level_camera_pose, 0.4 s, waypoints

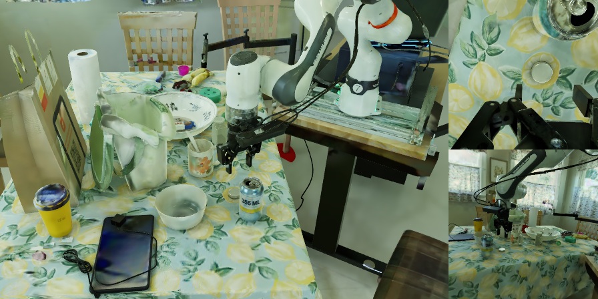R 47 721 1000, 0 100 2, -85 1 -52, 65. Camera 830, 0 55 84, 100 -1 0
R512680500500600502415501448065

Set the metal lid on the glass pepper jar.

R509705501501600500414500448065
